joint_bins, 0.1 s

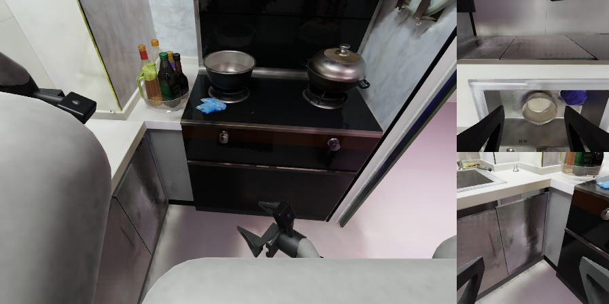R joints 37 54 -22 -136 7 -7 -10, 346 -9 105, 65 74 -17, 75 -66 0, 89. L joints -38 117 -32 -129 14 1 -70, 376 388 331, 0 0 -100, -100 8 0, 55. Torso joints 703. Base. Camera 62 60 636, 70 -1 -72, 0 -100 2

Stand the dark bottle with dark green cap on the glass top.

128 128 128 128 128 128 128 253 128 128 128 128 128 128 128 155 128 129 128 128
